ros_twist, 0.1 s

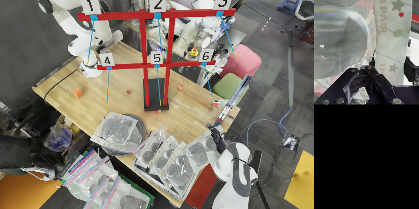R 544 -257 411, 90 9 -42, 38 31 87, 47. Camera 190 140 1439, 49 -12 -86, -22 -98 1

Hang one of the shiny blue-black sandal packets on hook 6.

twist: {linear: {x: 0.003, y: -0.032, z: 0.147}, angular: {x: 0.75, y: -0.37, z: -0.84}}
gripper: {position: 0.006}
